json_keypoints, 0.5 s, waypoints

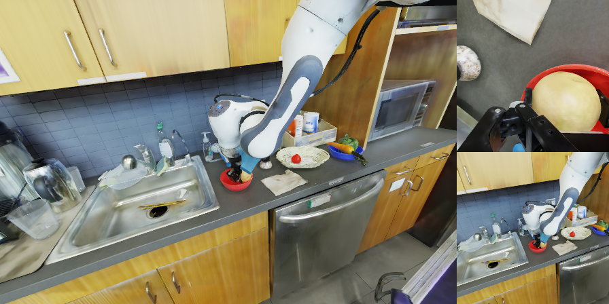R 595 261 52, 25 -32 -91, -29 87 -39, 65. Camera 77 559 451, 82 -38 -43, -46 -88 -12
{"arm": {"points": [564.5, 299.7, 161.2, 607.1, 223.9, 68.2, 582.5, 298.1, 35.2]}}

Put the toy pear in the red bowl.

{"arm": {"points": [569.5, 303.5, 152.6, 608.1, 244.3, 53.1, 595.6, 283.6, 35.0]}}
